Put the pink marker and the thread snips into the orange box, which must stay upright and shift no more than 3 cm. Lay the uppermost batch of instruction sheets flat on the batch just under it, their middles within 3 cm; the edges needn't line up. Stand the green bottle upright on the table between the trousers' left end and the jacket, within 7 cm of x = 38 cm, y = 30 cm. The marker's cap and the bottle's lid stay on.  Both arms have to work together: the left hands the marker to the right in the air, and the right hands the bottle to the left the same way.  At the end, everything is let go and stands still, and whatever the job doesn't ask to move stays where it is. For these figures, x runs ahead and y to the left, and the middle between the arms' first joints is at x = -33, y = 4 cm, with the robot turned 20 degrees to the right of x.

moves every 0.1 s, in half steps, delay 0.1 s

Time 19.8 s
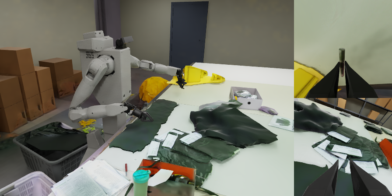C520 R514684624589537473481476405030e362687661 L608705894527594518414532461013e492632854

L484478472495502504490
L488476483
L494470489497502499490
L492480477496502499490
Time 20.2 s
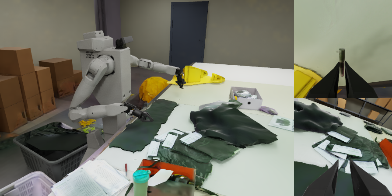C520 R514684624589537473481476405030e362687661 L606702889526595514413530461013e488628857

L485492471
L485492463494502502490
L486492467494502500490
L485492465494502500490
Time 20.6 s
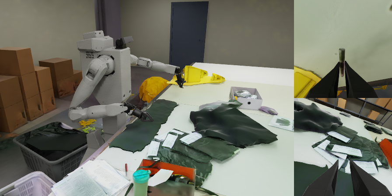C520 R514684624589537473481476405030e362687661 L604700882527596509413528460013e485625860

L488494472496500501490
L486494460492502503490
L488496466494502502490
L484492450491502499490
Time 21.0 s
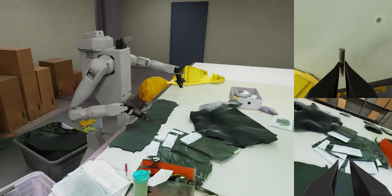C520 R514684624589537473481476405030e362687661 L603698876528596505413528459013e482624862

L478494440489502500490
L475492424485502499490
L469502420484504502490
L469504424484502502490
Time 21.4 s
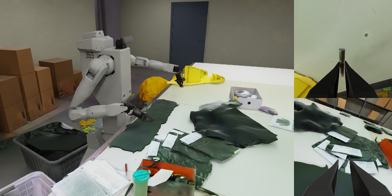C520 R514684624589537473481476405030e362687661 L602693864531595497413527458013e477625863

L473498425485502501490
L477490423485502499490
L479488425485504499490
L481486424485502499490
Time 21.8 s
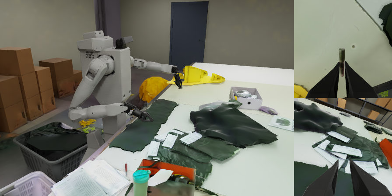C520 R514684624589537473481476405030e362687661 L597692850532594487413523457013e472630862

L479488425485502499490
L479488423485502499490
L479488425485502499490
L479486425485504499490
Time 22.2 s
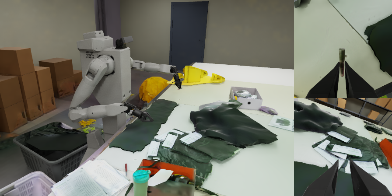C520 R514684624589537473481476405030e362687661 L594690835533592478413520455013e468635861

Re503502509 L482484426484504497490
Re502502512 L482482426484502497490
L481484424484502497490
L483480423484502497490
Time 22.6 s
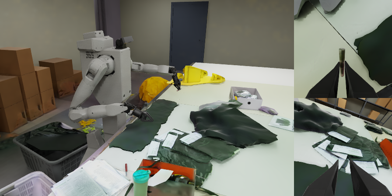C520 R514684624589537473481476405030e362687662 L589688821533589468412516455013e465640860

L484480425484502497490
L485480423484502497490
L483482423484502497490
L483482423484504497490
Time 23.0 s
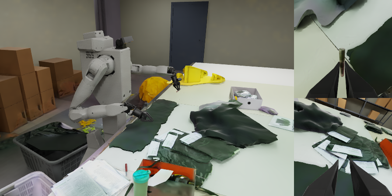C520 R514684624589537473481476405030e362687662 L586684807534584458412513454013e463645857

L484482425484504497490
L484482425484502497490
R503498503501498497500 L484480425484502497490
R507498508502496495500 L483480423484502497490
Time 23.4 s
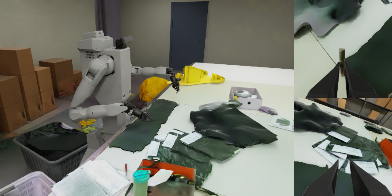C520 R514684624589537473481476405030e362687662 L583682792535579449411510455013e461651853

R508496512502494495500 L484480425486502496490
R514496521506490492500 L483478423484502497490
R521492529506488487500 L483478423484504497490
R523492530505486485500 L484480425484502497490e501526478
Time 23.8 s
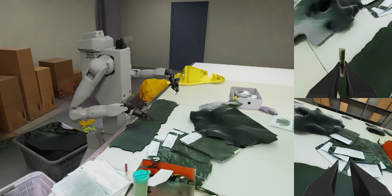C520 R516683627592533478484479404030e363688662 L579679778535572441411507455013e460658849

R524492532507486485500 L484480425484502497490
R523492534507484485500 L482480426484504497490
R522492532507484485500 L484478425484502497490
R524492532508484487500 L484478425484502497490
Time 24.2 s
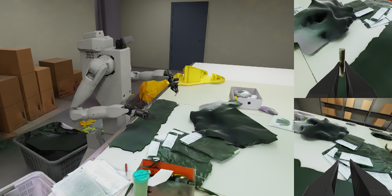C520 R521681633597523489492485401030e364688662 L576676764536565433410504456013e460664844

R523492530506486487500 L483478423484502497490e503526473
R524490532505486485500 L484478425484502497490e504524475
R523492534507486485500 L481480428486504496490
R524494532507484485500 L483476428486504496490
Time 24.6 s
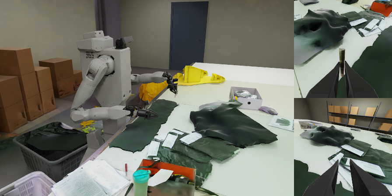C520 R525679639599514499501490401030e366689661 L572673749536557426410500456013e460670838

R524492532507484485500 L484478425484502497490
R523490530505486485500 L483478423484502497490
R524490532505486485500 L484478425484502497490e504526464
R524490532507484485500 L483478428484504497490e506522468
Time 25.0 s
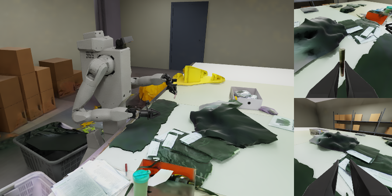C520 R529678645599503510510494401030e369690660 L570670735536549421410498457013e460676830

R523492530507484485500 L481478428484504497490
R523492530507486485500 L485474429483502495490
R524490532508486487500 L484476425483502495490
R524490532508486487500 L481478424483504495490e506522462
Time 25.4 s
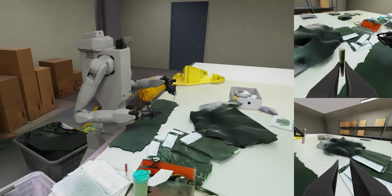C520 R534676651598492520520497402030e374692659 L566667720536540416409495459013e461681822

R523488530507486485500 L485476427483502495490e506518464
R524490532507486485500 L483476428484504497490
R524490532507486485500 L483474429484502497490
R524488532507486485500 L485476427483502495490
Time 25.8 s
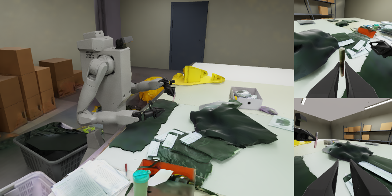C520 R538674657594481529530499405030e379694658 L563664706535531412408492461013e461686814

R523488530507486485500 L482478426483502495490
R524490532507486485500 L485478427484502497490
R525490529507486485500 L486478431484502497490e504518452
R522490526506488487500 L488480436486502496490e505514460
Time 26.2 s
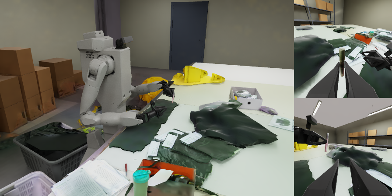C520 R542673664588470537539500408030e386695658 L559661692535520408408490463013e460691803

R517492517505492490500 L492486458490502497490
R514492514504492492500 L495488468493502498490
R512496515504492494500 L498490471493500498490
R510494516504494494500 L496492470493502498490
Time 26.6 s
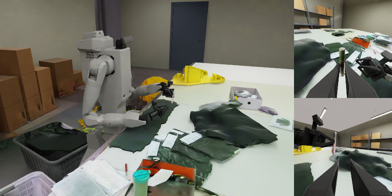C520 R545672667583464542545500411030e391697658 L557658683534514407407489464013e461693797

R508494512502496495500 L493492475495502498490
R506496511502496495500 L498494482
R505496509502496495500 L498494484497500499490
R506496506 L499494485496500499490
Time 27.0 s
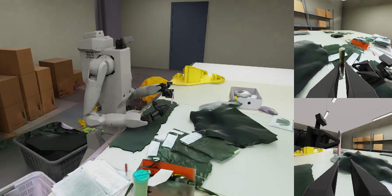C520 R546671669581460544548500412030e394697658 L556657678533511406407489465013e461694793

R505496509503496497500 L497496486
R505496509502496495500 L497496486497500499490
R505498507 L499496490
R504498505 L501496496
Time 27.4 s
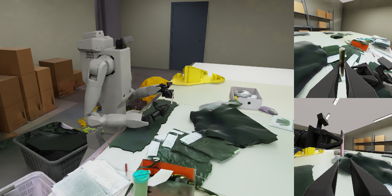C520 R547671670579458545550500413030e396697658 L555657676534509406407488466013e460694791

R501498504 L500500500
R499498504
hold
hold
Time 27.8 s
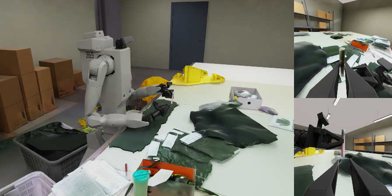C520 R547670671578458545550499413030e397697658 L555656675534508406407488466013e460694791

hold
R514486514
R528474526
R531474527
R523480517
R515490507
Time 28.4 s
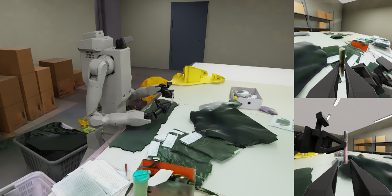C520 R551666675578456545550500414030e400698660 L555656675534508406407488466013e460694791

R513494506
R508498506
R510498505
R511498507
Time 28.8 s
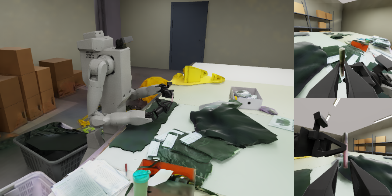C520 R553665676578456545550500413030e403698660 L555656675534508406407488466013e460694791

R513496506
R510496503
R504500501
hold
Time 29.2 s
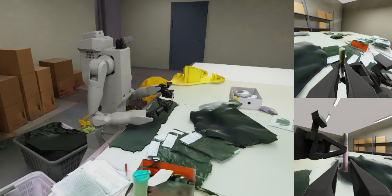C520 R555664677578456545550500413030e404698661 L555656675534508406407488466013e460694791

R501504502
R501504502
R501504502
hold
R500502500501500502470
R500502500500500500470
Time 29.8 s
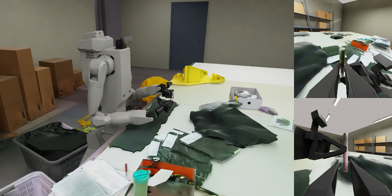C520 R555664677578457545550500413023e405698661 L555656675534508406407488466013e460694791

R499500503500498500483
R498500505500498500487
R498500505500498500487
R499500503500498500487
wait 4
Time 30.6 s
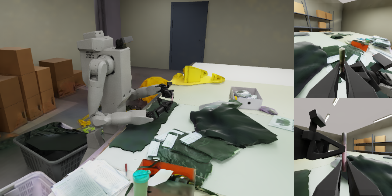C520 R556664676579457545549500413013e405698661 L555656675534508406407488466013e460694791

L500498500498500501524
L500500500498500501524
L502500499500500500520
R504500488
R504498492
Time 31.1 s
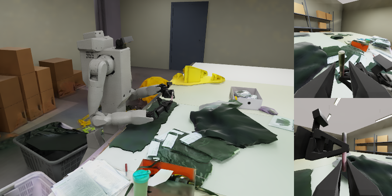C520 R555664678577457547552500414013e405698661 L555656675534508406407488466035e460694791

R502500495
R501500496
R508498468 L490498527
R516498439498502501490 L480496556
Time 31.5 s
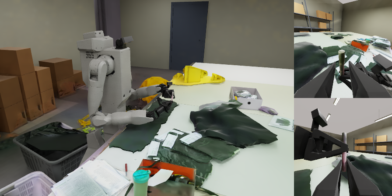C520 R555664678578457546551500414013e405698660 L556656675534508406407488465035e460694792

R519498434 L476496564
R513498430498504505490 L470504564
R505500430499504509490 L468500565
R500502428500504511490 L468496571
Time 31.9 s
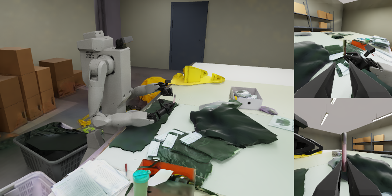C520 R558664664580460544549501413013e407698655 L552655687535508407407488465035e454692800

R492502424498506511490 L468500571
R488502426496508514490 L467500569
R485502429496508514490 L467498567
R483506429497508516490 L476502540
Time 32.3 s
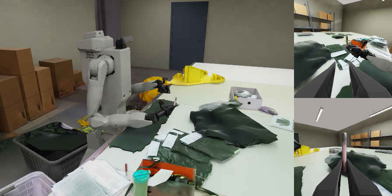C520 R557665650585467540544504410013e405697649 L547654702535508407407488465035e446689810

R485506427497508516490 L486504515
R485504427496508514490 L492500501
R485504427498506513490 L496496501
R483504428499506515490 L496498499
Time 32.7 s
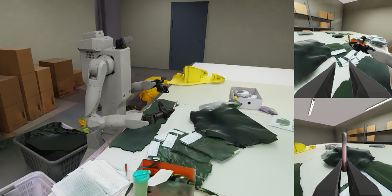C520 R554666635591477536538508408013e401696642 L545654706535509407407488465035e442687814

R485504427497508516490 L496498499
R485502427496508514490 L497496499
R485504429496508514490
R485504427497508516490
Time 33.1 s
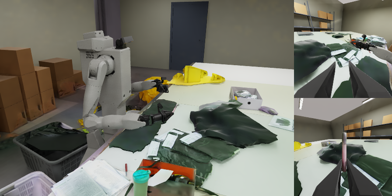C520 R551667620594488531532510406013e398694636 L545654706534509406407488465035e442687814

R485504427497508516490
R485502427497508516490
R485502427496508514490
R486504426498506513490
